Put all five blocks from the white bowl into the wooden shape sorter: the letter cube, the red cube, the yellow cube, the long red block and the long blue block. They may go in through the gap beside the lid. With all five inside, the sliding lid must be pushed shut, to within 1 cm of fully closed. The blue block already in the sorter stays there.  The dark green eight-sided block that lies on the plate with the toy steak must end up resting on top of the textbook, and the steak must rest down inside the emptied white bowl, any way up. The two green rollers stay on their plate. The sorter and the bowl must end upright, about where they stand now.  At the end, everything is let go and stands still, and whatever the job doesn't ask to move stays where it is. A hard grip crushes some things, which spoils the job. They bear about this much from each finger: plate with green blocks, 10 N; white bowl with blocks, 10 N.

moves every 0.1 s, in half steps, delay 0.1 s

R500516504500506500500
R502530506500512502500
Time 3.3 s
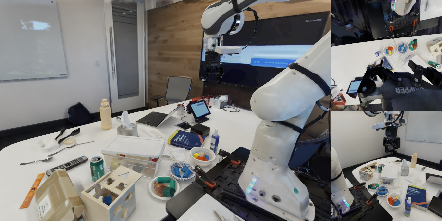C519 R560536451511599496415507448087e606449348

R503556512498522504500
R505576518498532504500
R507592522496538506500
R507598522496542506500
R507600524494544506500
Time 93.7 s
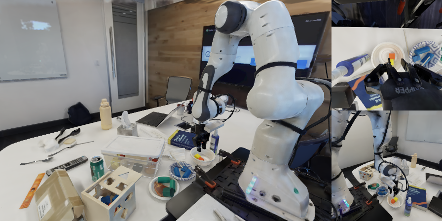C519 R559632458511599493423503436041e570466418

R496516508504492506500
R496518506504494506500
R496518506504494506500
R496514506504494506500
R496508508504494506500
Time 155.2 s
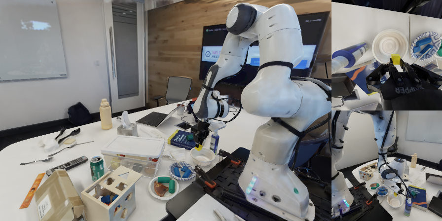C519 R555629467490599501426493433029e583466421

R441450443498526498490
R431466433498526496490
R427476429498526496490
R427482431498526496490
R431484435500526496490
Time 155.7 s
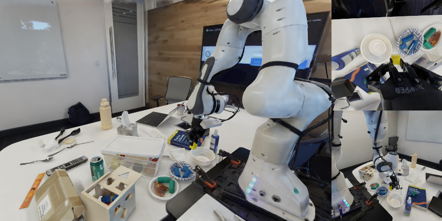C519 R542621454491600499416492447029e576459410

R435484441500526496490
R435484443502526496490
R435482443502526496490
R433482443502526498490
R433482441502526498490
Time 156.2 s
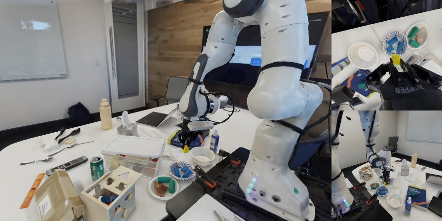C519 R530619443492600499409493459029e568457403

R433482443500528498490
R433484443500528496490
R433484443500526496490
R431484443500526498490
R429484443500526498490
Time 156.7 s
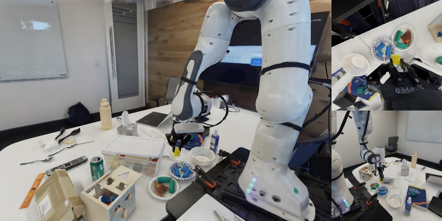C519 R516616429494600499403494475029e561455393

R429484445500526498490
R425486445500526498490
R422486447500526498490
R420486450500526498490
R420486450500526496490
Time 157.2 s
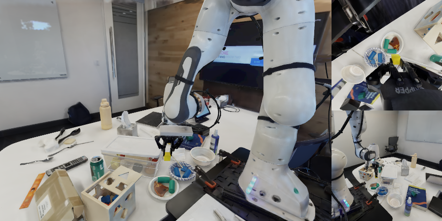C519 R503613416494600499401494491029e558454384

R420488452502524496490
R418488452502524496490
R418490452502524496490
R418490452502524496490
R418492454502522496490
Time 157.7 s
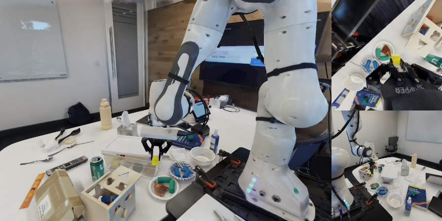C519 R490610403496600498400496507029e555454378

R418494454502522496490
R416498454504522496490
R414502454504524496490
R414504452504524496490
R412506452504522496490
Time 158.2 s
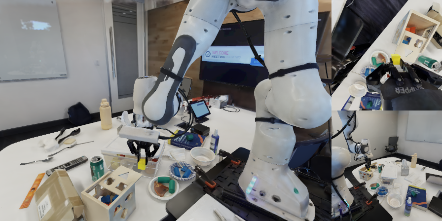C519 R479606392496600497402497520029e553454373

R412506454504522494490
R410506454506522494490
R408506454506522494490
R410508456506522496490
R416510462506520496490
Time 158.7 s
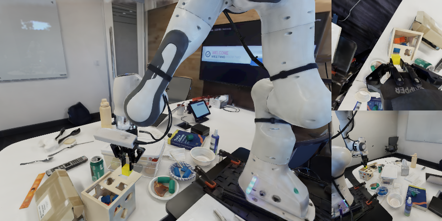C519 R466604379498600497406499534029e549456369

R429514473506516496490
R437514481506514496490
R443516487506512496490
R450516490506510498490
R454516492506508498490
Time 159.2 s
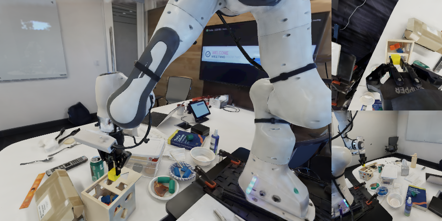C519 R456602372499600496410500543029e544459366

R460516494506506498490
R466516498506504498490
R466516498506504498490
R468516497506504498490
R466516498506506498490
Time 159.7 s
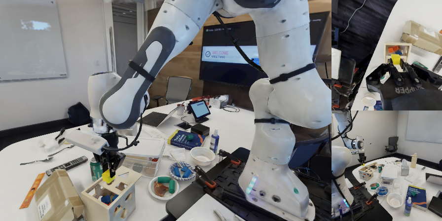C519 R453602369499600496411501546029e543460365

R468516499506504498490
R472518503506504498490
R476518505506502498490
R478518507506502498490
R480518509506500498490
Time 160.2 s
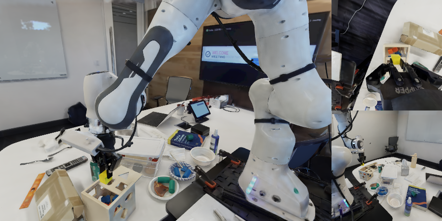C519 R451601368499600496412501548029e542461364

R480518509506500500490
R480518509506500500490
R482518507506500500490
R486514505
R492508502
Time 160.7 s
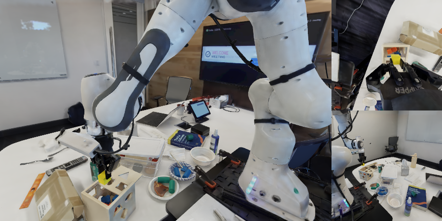C519 R449603368500600499412501548029e540462363

R496502502
hold
R502494502
R502496500
R504496500
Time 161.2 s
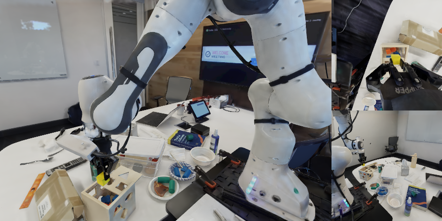C519 R448604369500600500412500548029e538463363

R504496500
R504496500
R504496500
R504496500
R504496500
R504496500
R504498500
R506500500
R506500500
R504502500
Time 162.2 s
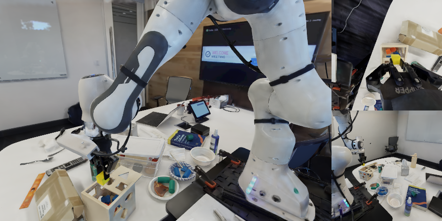C519 R449604369500600499412500548029e539463363

hold
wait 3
R498514496
R500530492
R501550488
R499570484
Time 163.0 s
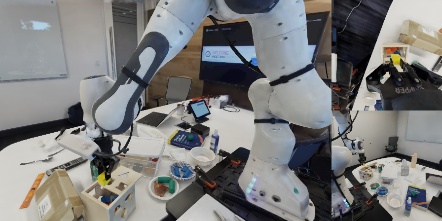C519 R450605368500600500412500548029e538464362

R497582486
R496590490
R494590494
R492584496
R490566496
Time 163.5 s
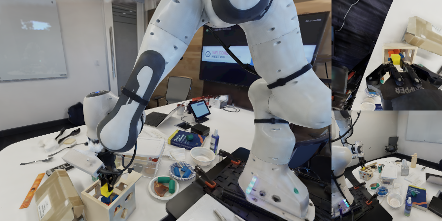C519 R452617367500600501411499547029e533468362

R486556495
R484548495
R482544495
R482542495
R482538497
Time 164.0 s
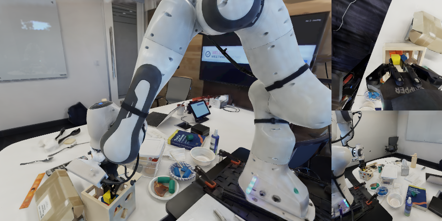C519 R453625368500600501412499547029e529473361

R482536497
R482536497
R482536495
R482534495
R482528495
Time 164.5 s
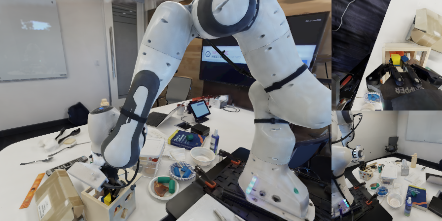C519 R453628368500600501412499548029e527475362

R482524495
R482520497
R482518497
R482516497
R484516495
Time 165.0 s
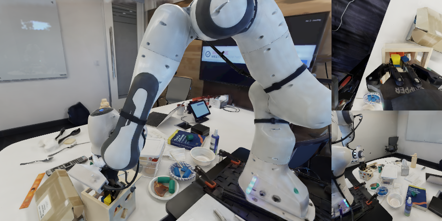C519 R453629368500600501412499548029e526476362

R486516497
R490512498
R494508500
hold
hold
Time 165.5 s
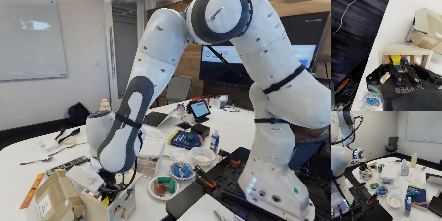C519 R451632367500600499412500548029e524478362

R502496498
R504496498
R504496500
R504496500
R504496500
R504496500
R504496500
R504496500
R504496500500500500514
R504496500500500500510
R504496500500500500510
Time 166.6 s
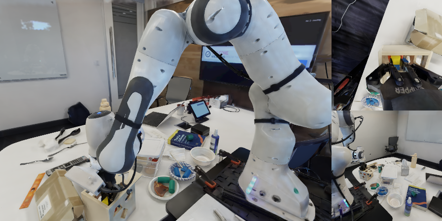C519 R450632367499600499412500548036e524478362

R504496500
R498482500
R494470500
R486446501
R482428503
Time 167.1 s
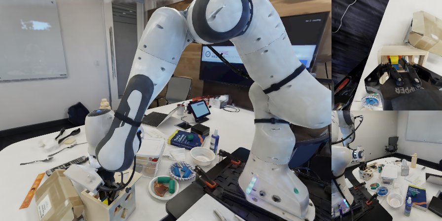C519 R449629367498600499412499548039e526476362

R484412505
R490404508
R505422526
R520442543504500496500
R537476560506500496500
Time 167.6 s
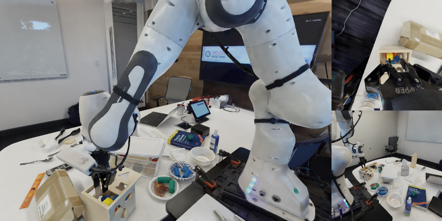C519 R446614367498600497413500549039e532470363

R543500566506498496500
R543514564506498496500
R530514547
R520512539
R514508535
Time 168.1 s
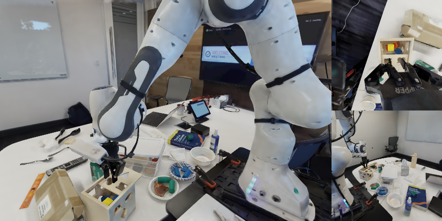C519 R452614376500600498413502549039e534467366

R512506534
R510506534
R509506532
R507504530
R507504530
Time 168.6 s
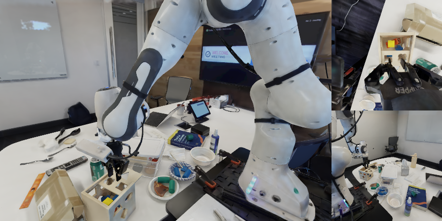C519 R455615381501600498413502549039e534467367

R507504530
R505502524
R503502518
R501500514
R499500512
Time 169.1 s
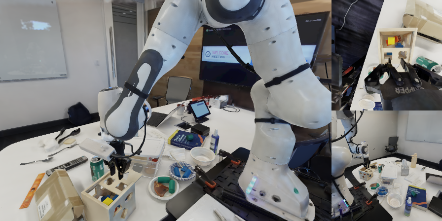C519 R456616383501600498413502549039e534467368

R499500512
R499500512
R500500510
R500500508
hold
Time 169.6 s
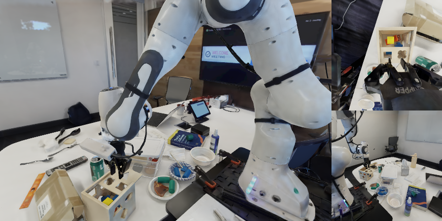C519 R455616384500600499412500548039e534467368

hold
hold
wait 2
R507500512
R515502525
R526502549
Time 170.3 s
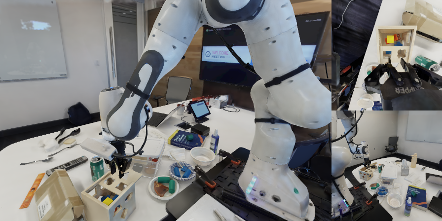C519 R456616385500600500412500548039e535467369

R537502566
R544502580
R548502588
R548502588
R546504584
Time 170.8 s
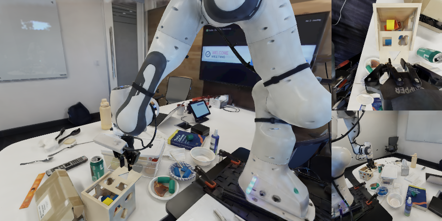C519 R464617400500600501413500549039e536466374

R541514574
R537522566
R528540549
R517558533
R500568506
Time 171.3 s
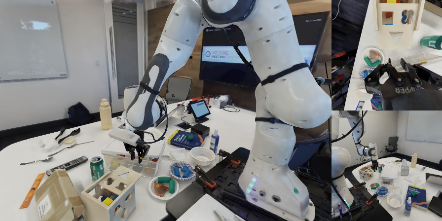C519 R472620413500600502412499548039e537466379

R485574485
R470558461
R458538450
R449522442
R445512436
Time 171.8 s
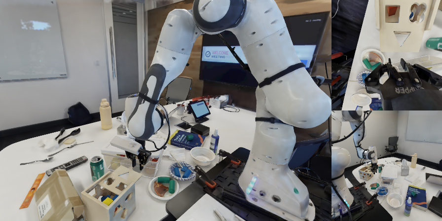C519 R471627408500600501411500546039e533470379

R456510452496504500500
R460512454496506500500
R464514460496506498500
R464512460496506498500
R466514463496506498500
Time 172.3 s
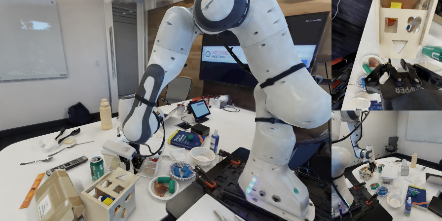C519 R466626401499600502411498545039e532470376

R468514465496506498500
R473514469494508496500
R475512471494508496500
R475512473494506496500
R475512471496506496500
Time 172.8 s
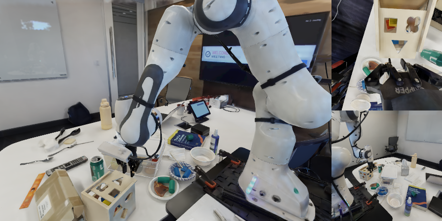C519 R463626397498600501411498545039e531471374

R475514471496506496500
R477514473496506496500
R479514477496506496500
R483514483496506496500
R485514487496506496500
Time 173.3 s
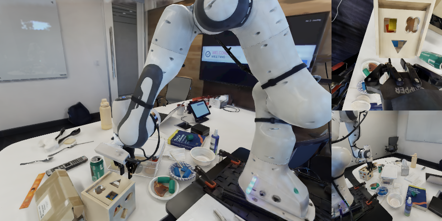C519 R462625394498600502411497545039e531471372

R485514489496506496500
R486514491496506496500
R486514491496506496500
R488514491496506496500
R490512492496504496500
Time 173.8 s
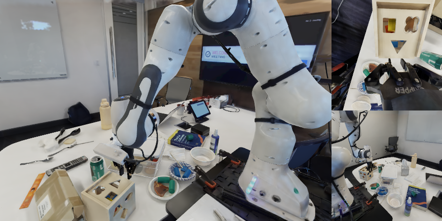C519 R461626394499600501412499547039e530472372

R494508494
R498504496
hold
hold
R502496500
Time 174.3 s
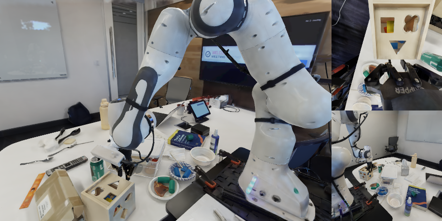C519 R460628393500600499412501548039e528473372

R502496500
R502496500
R502496500
R502496500
R502496500
R502496500
R509490512
R515484523
R517460523500486502500
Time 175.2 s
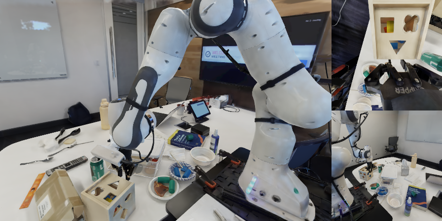C519 R460628393500600499412501548039e529473373

R519440519500472502500
R525436513500456500500
R532440509500446500500
R544466510500444500500
R557490511502444500500
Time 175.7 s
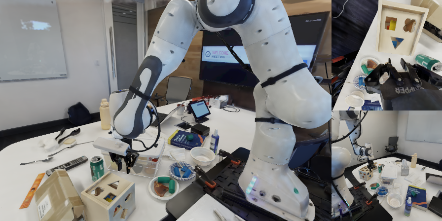C519 R460619395499600498404500529039e534468375

R569514515502442500500
R575526517502440502500
R577530519502438504500
R577530521502438506500
R577528521502436506500
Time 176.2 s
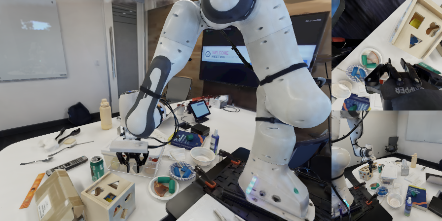C519 R472623398501600497400501496039e537466380

R575528519502436506500
R573528517502436506533
R573528515502436508533
R571530515502436508530
R571532515502436508520
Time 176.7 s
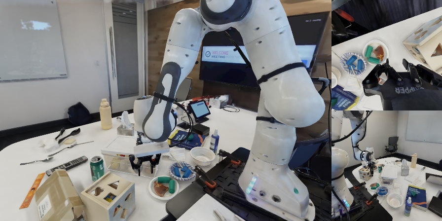C519 R483628400501600496407500464057e539466386

R571534513502436506510
R569536511500436506500
R566536509500436506500
R560534509500440508500
R544526506500454508500
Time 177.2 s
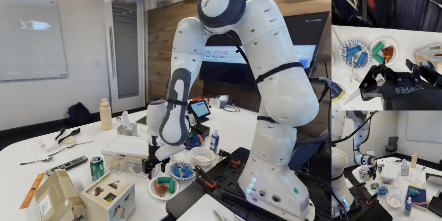C519 R496633403501600496428498430072e540468392

R534530504500466506500
R524530505502474506500
R520532505502476506500
R518530505502480506500
R516530503502484504500
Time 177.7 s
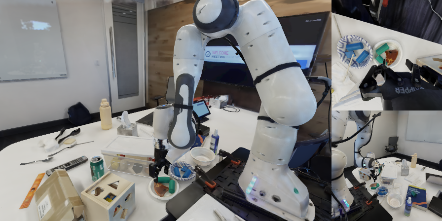C519 R500637403500600496438497422072e538470396

R512528503502488504500
R506528504502490504500
R504528506504490504500
R500526508504490504500
R498520508504490504500
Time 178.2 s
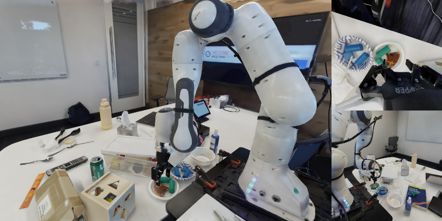C519 R502641403500600495440496420072e536473397

R496516508504490504500
R496512508504492504500
R498510508504492504500
R498508508504492504500
R498508508504492504500
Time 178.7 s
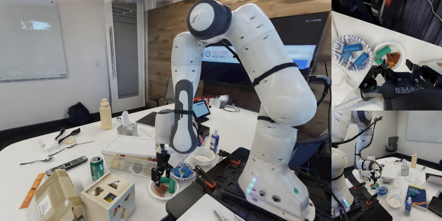C519 R502642403500600495440496420072e535475397

R500508506504492504500
R500506502502494502500
hold
hold
hold
